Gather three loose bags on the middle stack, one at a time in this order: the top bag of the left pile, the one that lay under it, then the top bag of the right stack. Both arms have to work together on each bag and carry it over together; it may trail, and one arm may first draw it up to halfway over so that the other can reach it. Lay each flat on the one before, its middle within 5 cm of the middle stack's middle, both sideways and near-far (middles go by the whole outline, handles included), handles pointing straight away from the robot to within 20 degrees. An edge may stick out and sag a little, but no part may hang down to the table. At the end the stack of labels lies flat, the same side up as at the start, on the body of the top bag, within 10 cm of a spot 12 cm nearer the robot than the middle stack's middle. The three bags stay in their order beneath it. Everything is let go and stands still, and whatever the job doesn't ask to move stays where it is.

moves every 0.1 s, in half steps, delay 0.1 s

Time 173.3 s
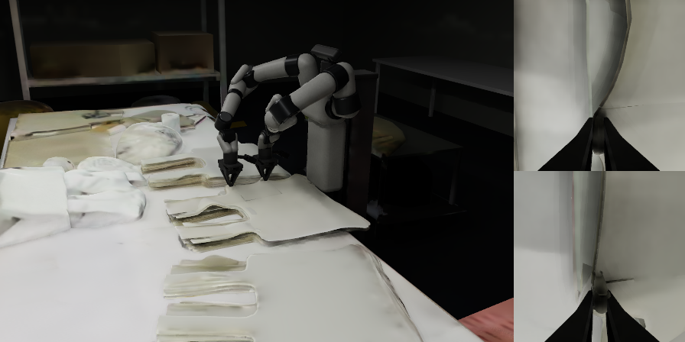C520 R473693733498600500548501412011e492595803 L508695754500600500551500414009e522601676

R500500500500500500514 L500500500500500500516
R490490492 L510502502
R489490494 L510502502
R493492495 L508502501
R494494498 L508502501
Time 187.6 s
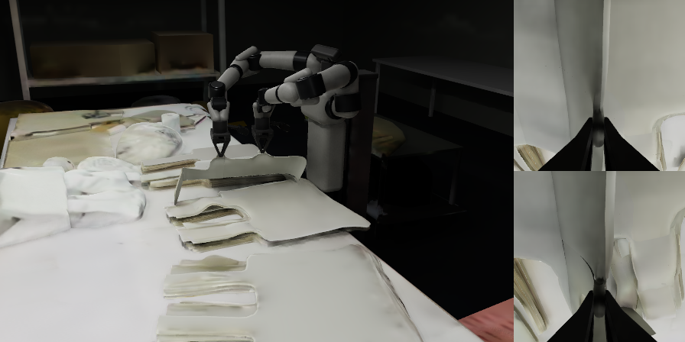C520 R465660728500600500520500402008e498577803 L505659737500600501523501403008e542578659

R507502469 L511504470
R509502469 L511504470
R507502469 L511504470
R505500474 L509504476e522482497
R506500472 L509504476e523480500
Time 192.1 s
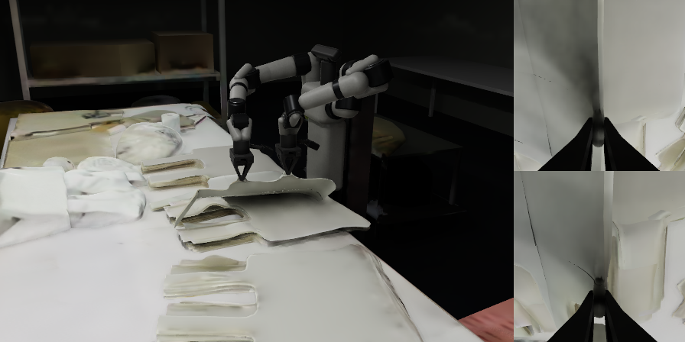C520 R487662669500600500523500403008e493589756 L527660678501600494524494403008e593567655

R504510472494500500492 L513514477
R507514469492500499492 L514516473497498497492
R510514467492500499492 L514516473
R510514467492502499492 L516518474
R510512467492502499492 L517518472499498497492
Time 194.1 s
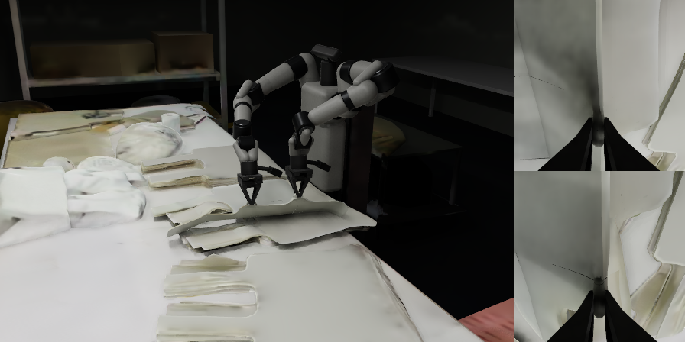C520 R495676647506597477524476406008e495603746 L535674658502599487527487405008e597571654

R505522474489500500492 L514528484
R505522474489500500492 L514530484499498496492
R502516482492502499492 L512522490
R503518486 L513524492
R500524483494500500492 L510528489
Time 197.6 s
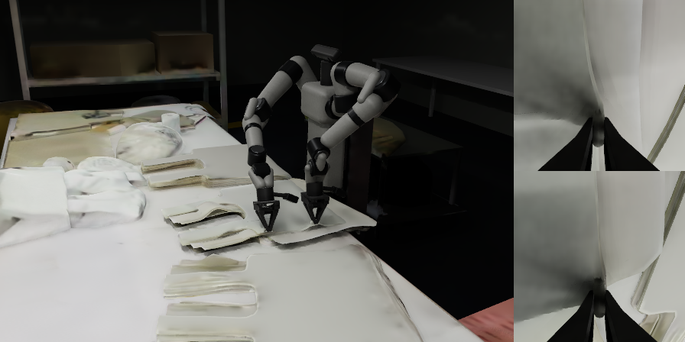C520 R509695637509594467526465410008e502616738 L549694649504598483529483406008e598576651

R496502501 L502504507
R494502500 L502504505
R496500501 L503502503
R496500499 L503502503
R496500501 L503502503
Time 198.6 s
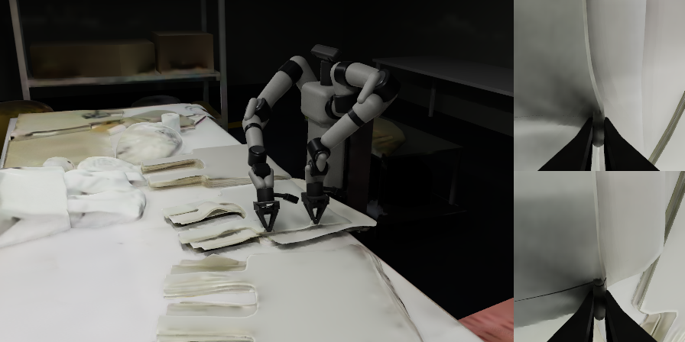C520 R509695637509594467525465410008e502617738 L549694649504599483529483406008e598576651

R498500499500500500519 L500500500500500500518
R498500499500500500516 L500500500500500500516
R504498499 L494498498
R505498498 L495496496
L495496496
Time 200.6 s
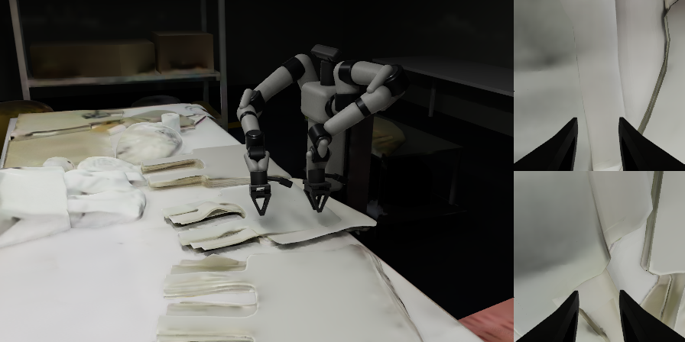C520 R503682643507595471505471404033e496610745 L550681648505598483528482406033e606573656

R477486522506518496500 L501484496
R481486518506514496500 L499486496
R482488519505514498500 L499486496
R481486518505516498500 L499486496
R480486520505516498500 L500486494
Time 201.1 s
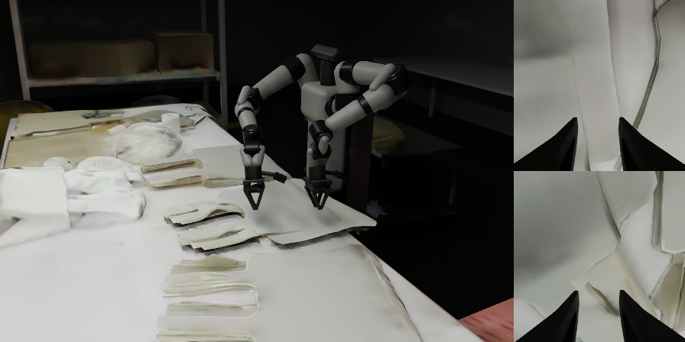C520 R498679647507596474492475404033e494607749 L551678647505598483527482406033e608573657

R477486522503516497500 L500486494
R479488522503514497500 L500488494
R479490522503516499505 L501488492500498500509
R479492522501516498505 L501488492500498500509
R479492522499514497500 L502488490500498500506
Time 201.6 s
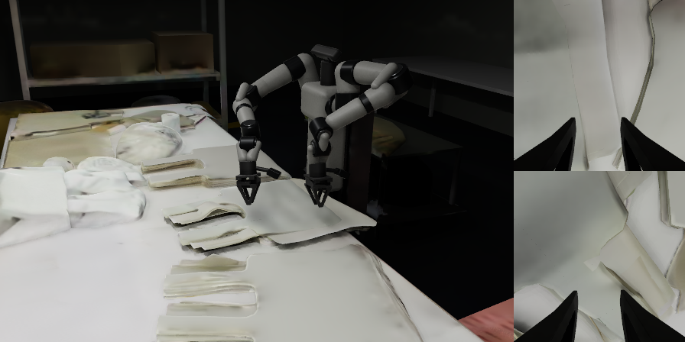C520 R493676652505597476479477405036e492606753 L551676646505598483527482405038e609572658

R475492523498516499500 L502490490
R473490522497516501500 L500490487
R484490514498510499500 L502492490
R484492514497512501505 L502490490499498502509
R481492517496514501505 L502490488500498500509
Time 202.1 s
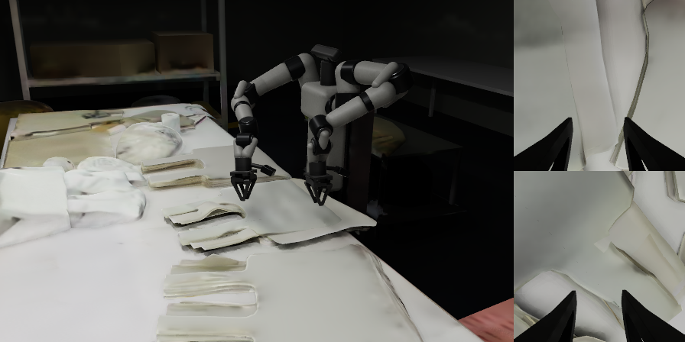C520 R489675657503597475468477408038e490604758 L551674645505598483527482405043e610572658

R477494522496514501500 L500490487502498501505
R474496525497516501500 L499492485
R475494523497516501500 L500492487
R483494517497512501500 L500492487
R481494517496512501500 L500490487497500501509
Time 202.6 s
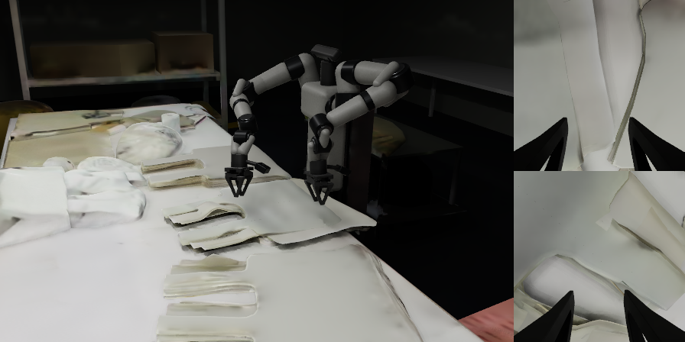C520 R484674662499596473457475413041e489604763 L551672644505599484527484405049e610572658

R478494520496514501500 L501490485497498501509
R477494522496516501500 L501490485500498500506
R477494522497516503500 L501490485
R478492520495514502500 L501490485
R481494518496512501500e496508522 L500492487
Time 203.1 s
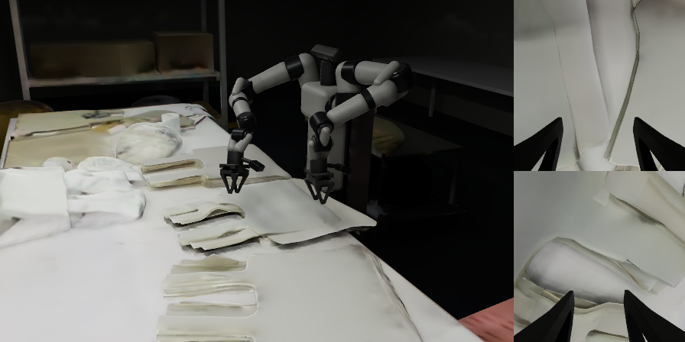C520 R479673667494595471448472419041e488603768 L551671642505599484528484405057e611572659

R478494520497514501508 L501492485497498501509
R479496522497514501508 L500492487497500501509
R479496522497514501505 L501490485497500501506
R477496523496514501500 L501488485
R477496522496514501500 L502490484
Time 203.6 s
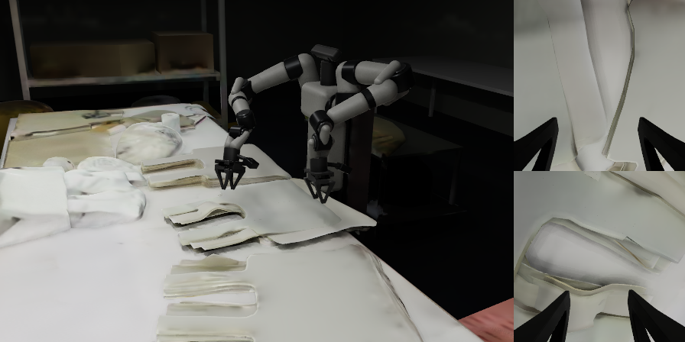C520 R474671672489595469440469426047e487604772 L551669640505599484527483405065e611572659

R482498521496514501500 L502490484
R482496519496514501505 L503492486500498500509
R480496520496514499505 L501490485500498500509
R477496522497514501500 L501490485500498500506
R477496523497516501500 L501490485
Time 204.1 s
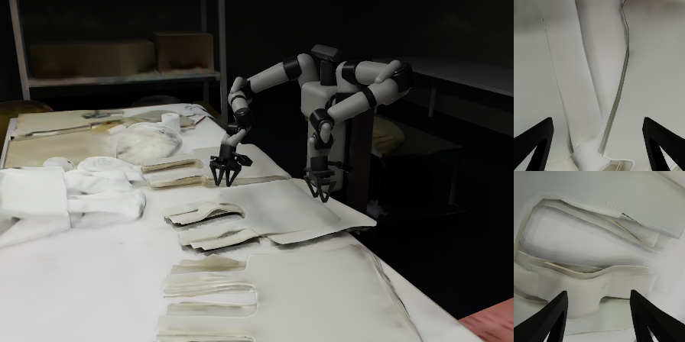C520 R469670677485594468432467435051e486604777 L551667638505599484527483405073e611571659

R482496521496514501500 L501490485
R482496519496512501500 L501490485
R482498521498514499505 L500490487497498501509
R480496520496514499505 L500492487498498499509
R480494520496514501500 L501490485500498500506
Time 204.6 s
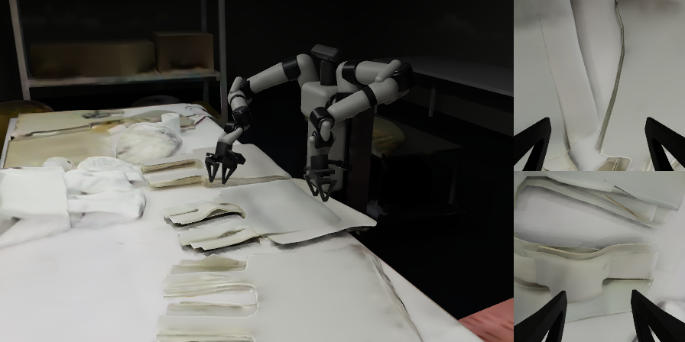C520 R464669682481593468425465444054e486605780 L551666637505599484527483405079e612571659

R479496524497516501500 L501490485
R479498524497516501500 L502490488
R482496519496512501500 L502492488
R482498519496512501505 L500492487498498499508
R482498521496514501505 L500492487498498499508
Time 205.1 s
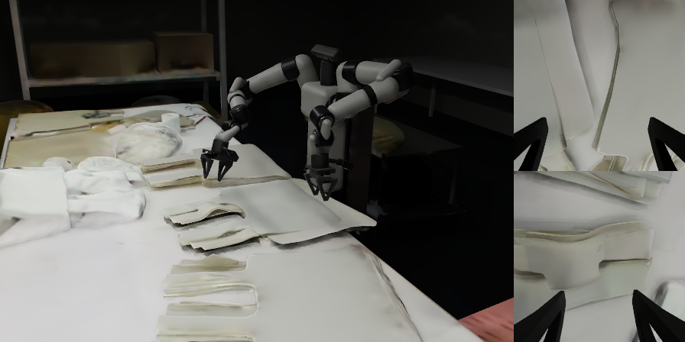C520 R459668687476592468420463454056e486606784 L551664635505599484527483405083e612571659

R482498521496514501500 L500492487499498502505
R482500519496514501500 L501494492
R482500519497512501500 L502494490
R486500516497510501500 L502494490
R488498515497510501500 L502492490
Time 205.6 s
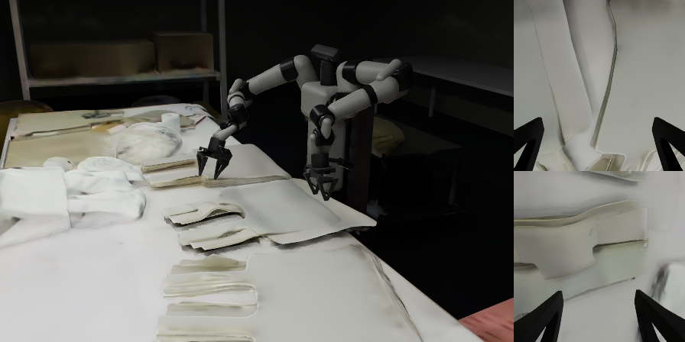C520 R454668692471590468416460464059e486608787 L551663634504599484528483405089e612571659

R489498513496508501500 L502494490
R491500512496508501500 L502496490
R490502511497508501500 L503496492
R492502510497506501500 L502496494
R493500508497506501500 L502496494
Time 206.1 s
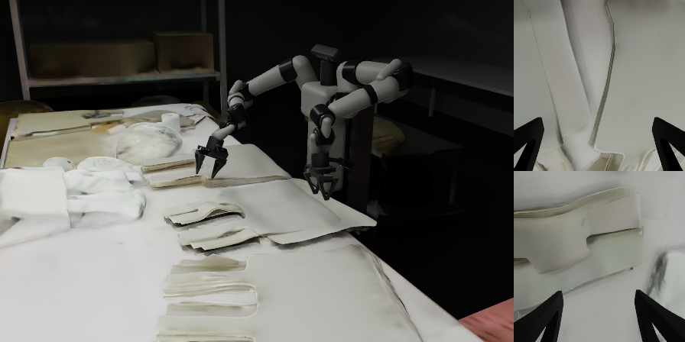C520 R452667695468589468414459470059e487610789 L551663633504599484528483405089e612571659

R492500510497506501500 L500496494
R495500509498506499500 L502498494
R493500508496506499500 L501498496
R493500508497506501500
R495502509497504501500
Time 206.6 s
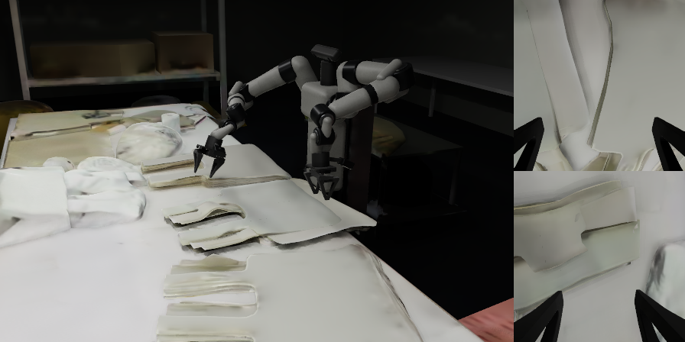C520 R450667696466588468413458475059e487611790 L551662632504599484528483406089e612571660

R495502509497504501500
R493500508497506501500
R493500508497506501500
R494500506
R495500507498504499500 L500498500
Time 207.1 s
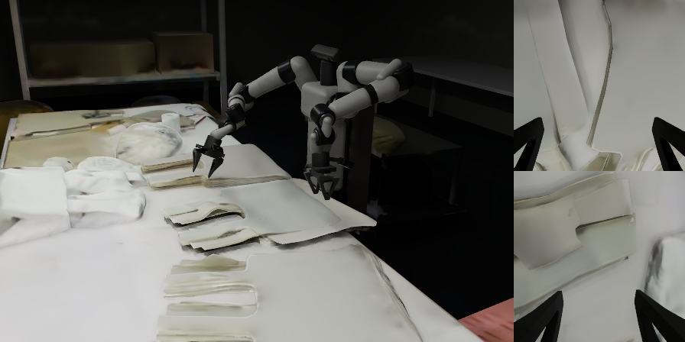C520 R448667698464587467413456479059e487613792 L551662632504599484528483406089e612571660

R496500505
hold
hold
hold
R492500510497506501500
R483500517494512504500
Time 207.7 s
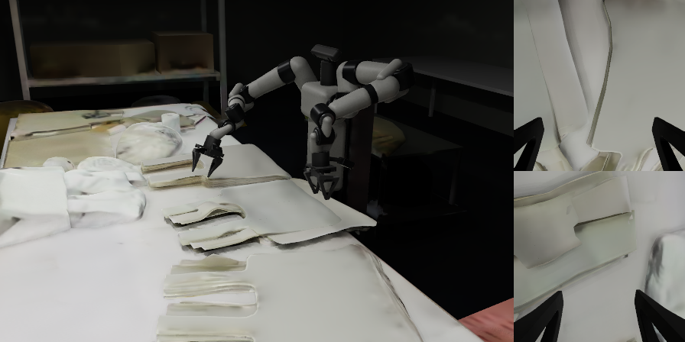C520 R447667699464587467412456481059e487614793 L551662632504599484528483406089e612571660

R477504523492516504500
R480506525493516502500
R481506523493514502500
R489504513496508501500
R488504515497508501500
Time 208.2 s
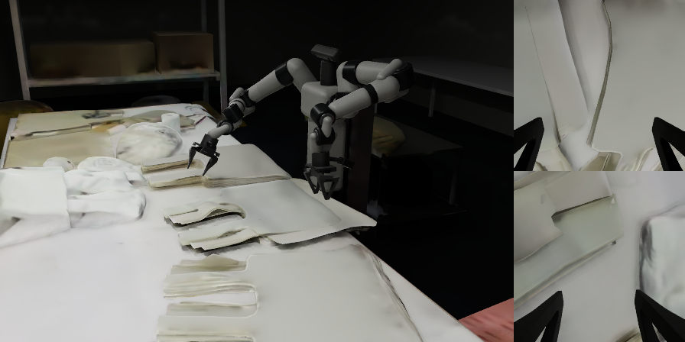C520 R442667704457584467412452494059e488619796 L551662632504599484528483406089e612571660

R483502517495512502500
R477502523492516504500
R480506525493514502500
R483508524496514501500e505514510
R489504513497508501500e501502504
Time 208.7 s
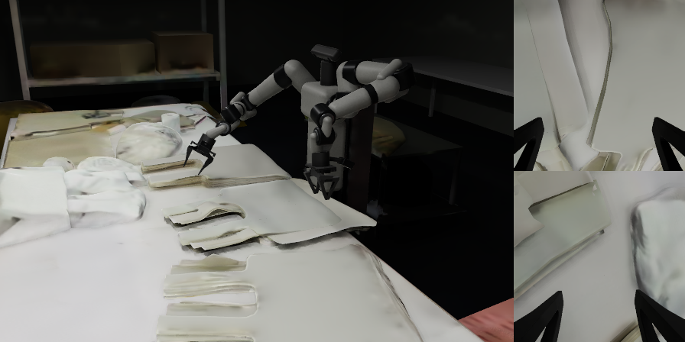C520 R437667708452581467413451506059e490624798 L551662632504599484528483406089e612571660

R487502512495510502500
R480502520495512502500
R479504524495514502500
R482504521493514502500
R480504520493514502500
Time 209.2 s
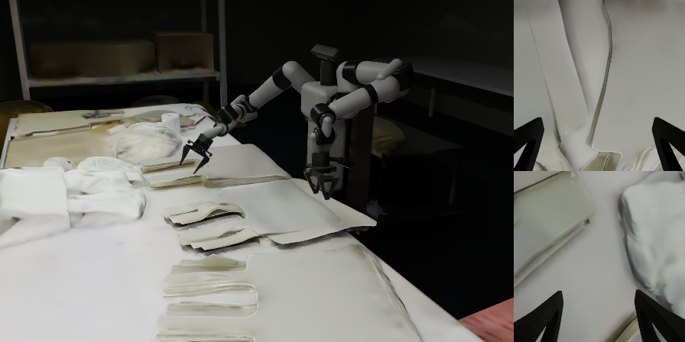C520 R433667712446578469416449517059e491627800 L551662632504599484528483406089e612571660

R491506514496508501500
R491506514496508501500
R484502515495512502500e505510504
R479502522495516502500e505512504
R479504522493516502500
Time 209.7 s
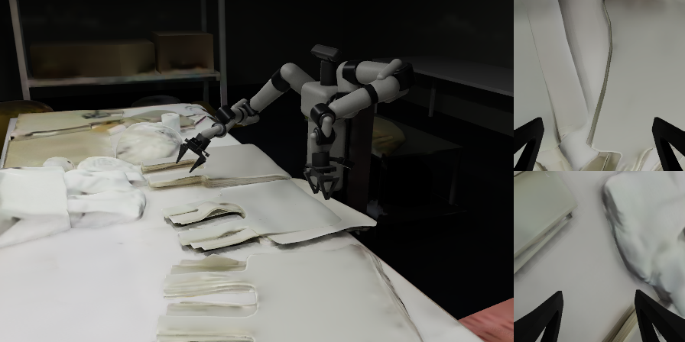C520 R429667716442576470419448528059e492632801 L551662632504599484528483406089e612571660

R477504522492514504500
R482508519493514502500
R483504517493514502500
R481500517492514504500
R485502512492512504500
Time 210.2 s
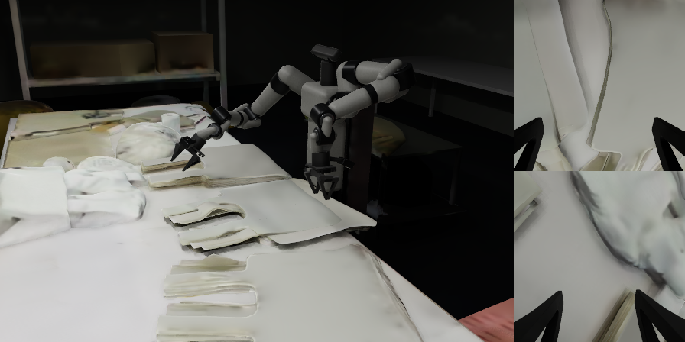C520 R422668724435572476426448541059e495637802 L551662632504599484528483406089e612571660

R484504514493512502500e508518496
R489500507496508501500e503508497
R487500508493508502500
R483502511492512504500
R481504517490514503500
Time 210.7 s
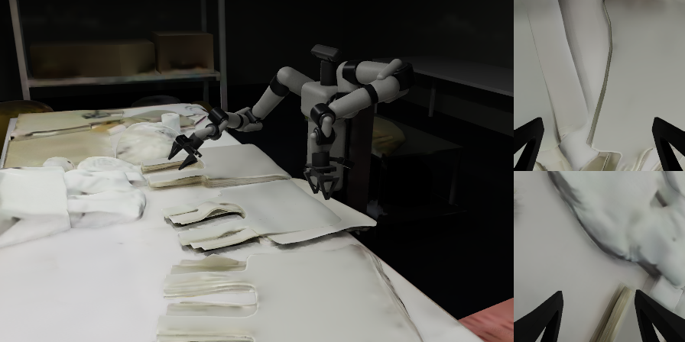C520 R418668728432570479431448551059e496641801 L551662632504599484528483406089e612571660

R483504511491512501500
R480502514492514504500
R482504515490514503500
R484508515489514502500
R481508518489514502500
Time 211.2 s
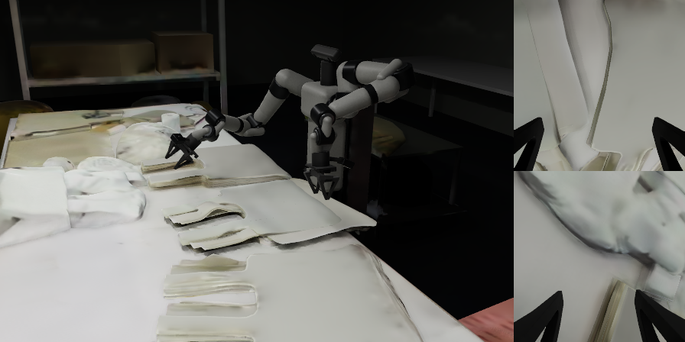C520 R414669734428567483439451562059e499647799 L551662632504599484528483406089e612571660

R482506515488514504500
R486504510490510503500e519534477
R488506510490510503500e522536474
R491510507487512502500
R488510515487514502500
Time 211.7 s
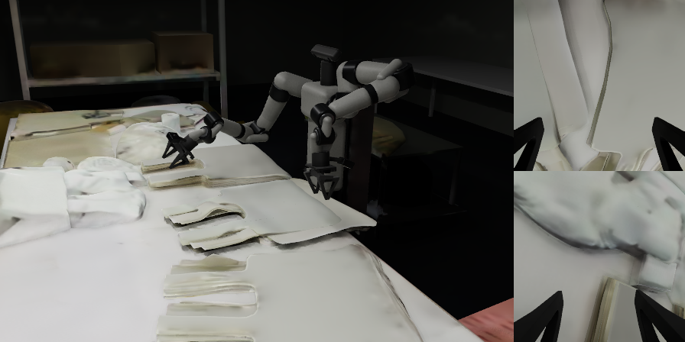C520 R410670739425564486448455573059e503654796 L551662632504599484528483406089e612571660

R485508518486516503500
R486502510490510503500
R488508509490510503500
R484506515488512504500e519526471
R484508522488516504500e524528464
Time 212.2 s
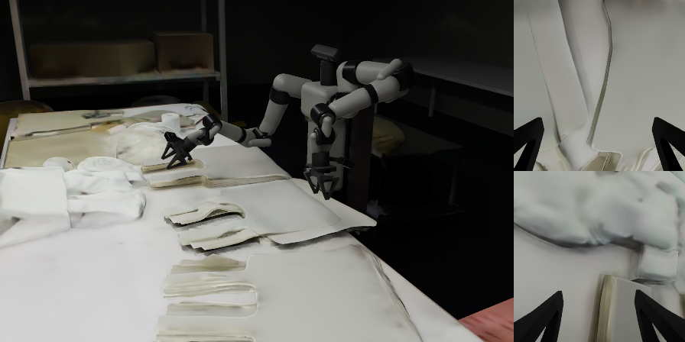C520 R407672744422562490458461582059e507659792 L551662632504599484528483406089e612571660

R487512512485514501500
R490506503489508502500
R487506512490510503500
R485506518490512503500
R482508521488516504500
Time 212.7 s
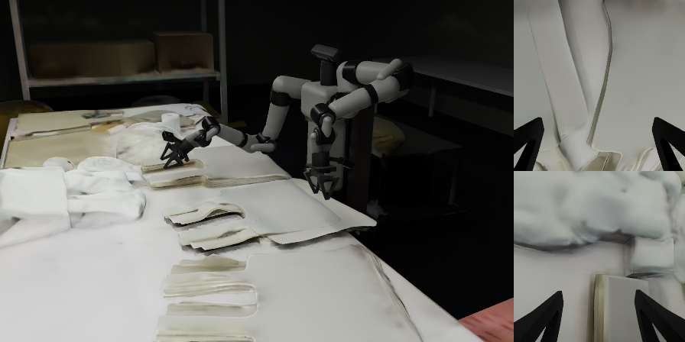C520 R404674748421560493467468589059e511663786 L551662632504599484528483406089e612571660

R483508517488516504500e517516453
R488506510490510503500e515514459
R490508505487508500500
R486508510487512502500
R483508517488514504500
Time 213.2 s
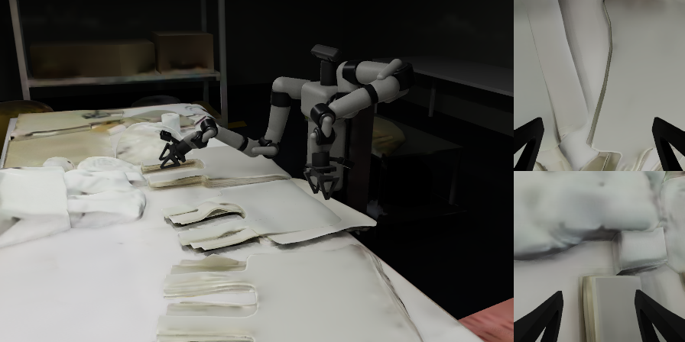C520 R400676754419559497479475595059e513666778 L551662632504599484528483406089e612571660

R485510518488514504500
R489506513490510503500e508504465
R490504509490510503500e508500460
R489504502489508502500
R488506510490510503500
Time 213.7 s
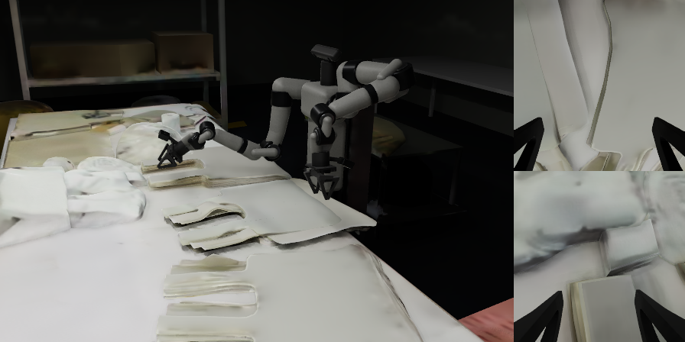C520 R398678759418557501490483598059e515667772 L551662632504599484528483406089e612571660

R487506512492510504500
R488502510492510504500
R489502507493508502500
R490498505495506502500e501494468
R490496503495506502500e501492467
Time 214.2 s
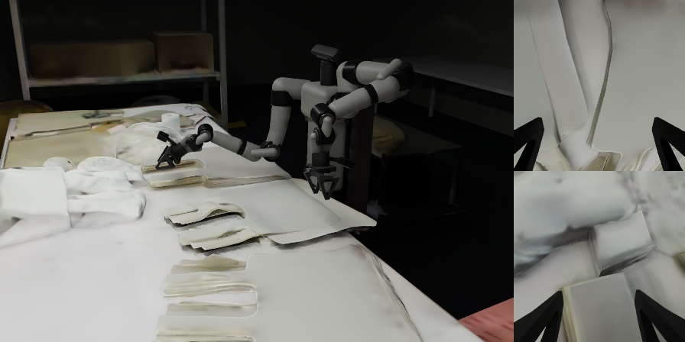C520 R396681763418557506498488599059e515666767 L551662632504599484528483406089e612571660

R491498497492504504500
R490500498492504504500
R490498503495504502500
R491498501495504502500
R491496501495504502500
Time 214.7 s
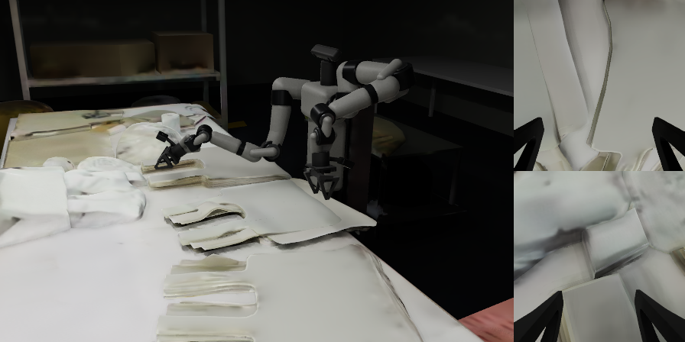C520 R394682765418556507503492600059e515665763 L551662632504599484528483406089e612571660

R490496503495504502500
R491496501494504504500e499490474
R491496501494504504500e500490470
R491498495495504502500
R492500497495504502500
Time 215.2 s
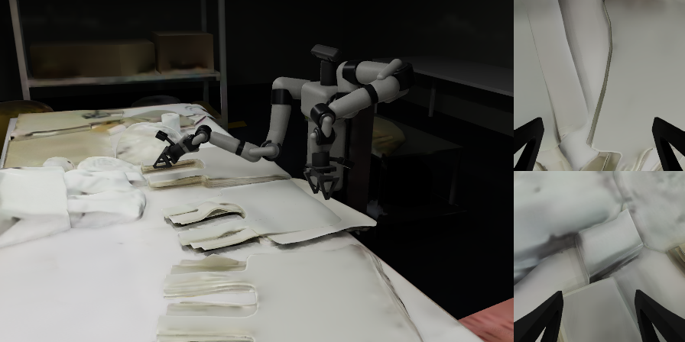C520 R393682767418556509508496600059e514663759 L551662632504599484528483406089e612571660

R491496501497504503500
R492496504497504503500
R492494499
R495492496
R496492494
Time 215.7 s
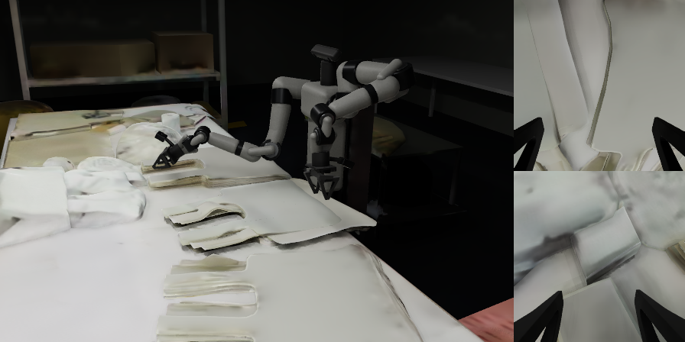C520 R392683768418556510510498599059e514662758 L551662632504599484528483406089e612571660

R495494496
R495494496
R497496497
hold
hold
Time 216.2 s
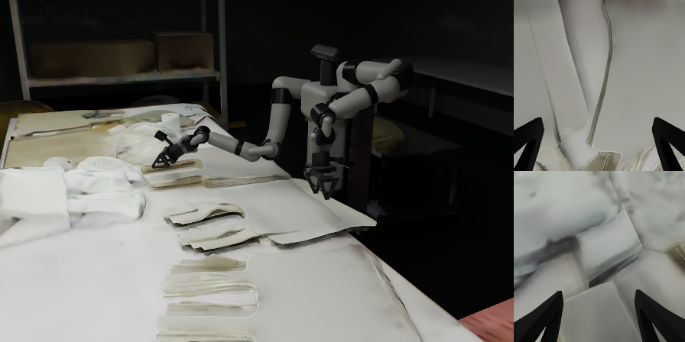C520 R392682768417555509510498599059e513662757 L551662632504599484528483406089e612571660

hold
R490504505500496500480
R481506512500490500480
R474506514499486502489
R472504520501488503500
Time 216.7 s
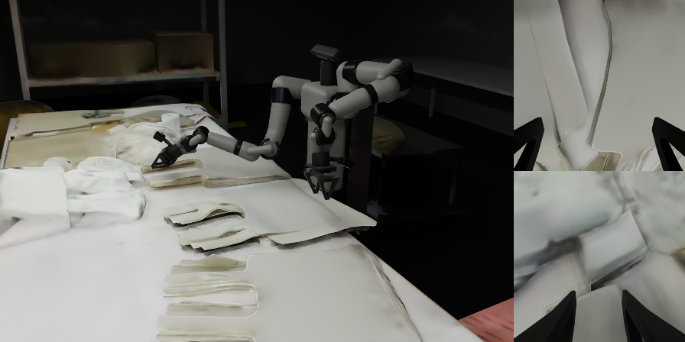C520 R390683768417555506507499600038e512661759 L551662632504599484528483406089e612571660

R476504515501488503500
R477502511499488502481
R476504515499488502481
R473506516499488502489
R473504516501486503500
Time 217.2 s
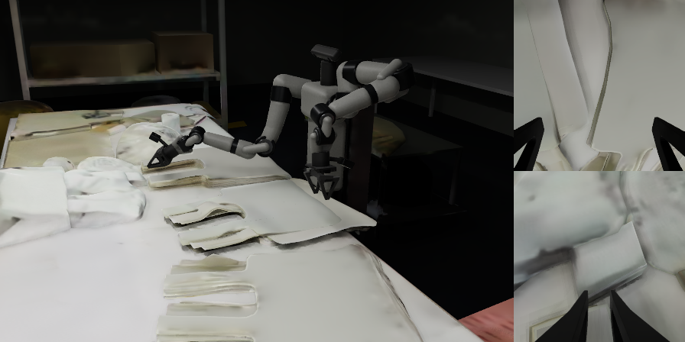C520 R384685771416554499498499600018e508660765 L551662632504599484528483406089e612571660

R476502515501488503500
R477504517499490502482
R475506516500490500482
R475506516500488500493
R475502516499488502500
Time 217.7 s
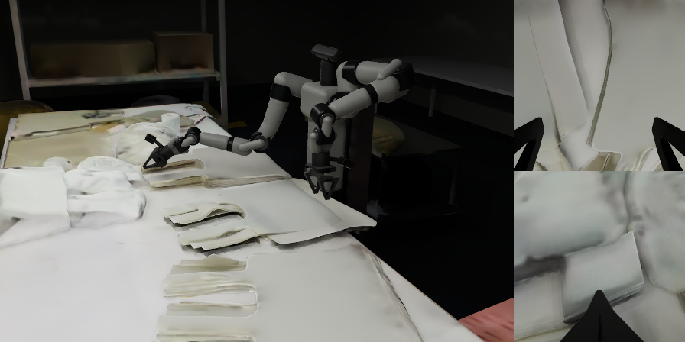C520 R378687774416554491489499599000e504657770 L551662632504599484528483406089e612571660

R483500513499492502500
R485506512
R484508509499496502500
R483508511
R485506512500496500500
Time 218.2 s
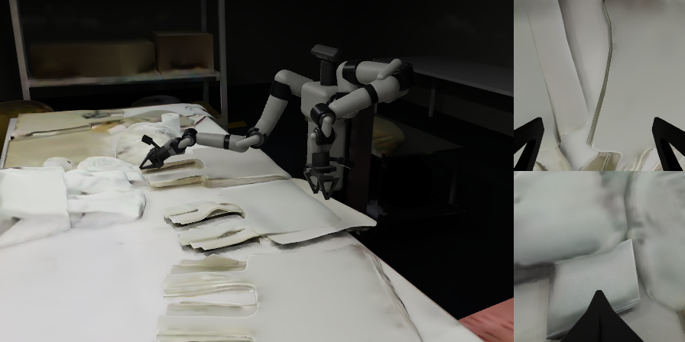C520 R374690777416553488485499599000e500653774 L551662632504599484528483406089e612571660

R484504509
R487502508
R490504509
R491506507
R493508508
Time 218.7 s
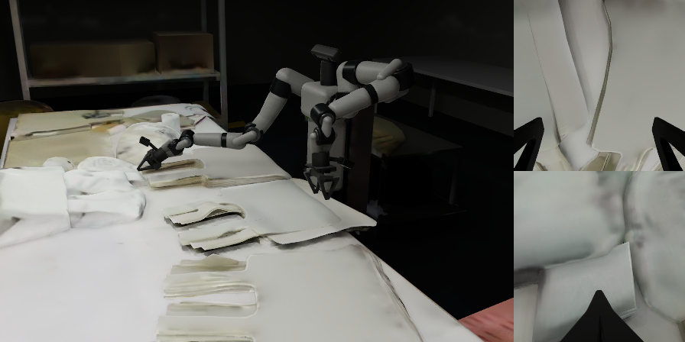C520 R371692778416553486483499599000e496649775 L551662632504599484528483406089e612571660

R493504508
R492498510
R495500509
R497504509
R497506509
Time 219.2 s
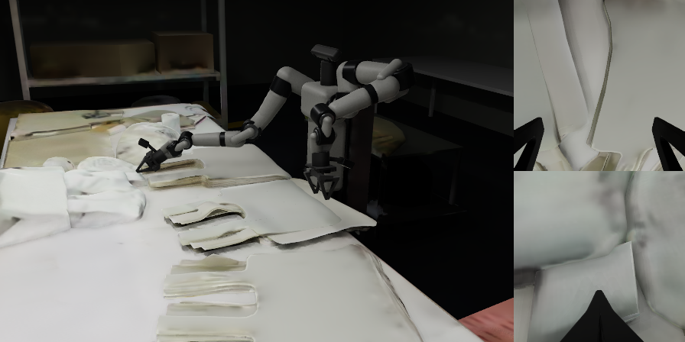C520 R370694778416553485482500598000e494646776 L551662632504599484528483406089e612571660

R496508511
R496502511
R497500509
R497502509
R497508508
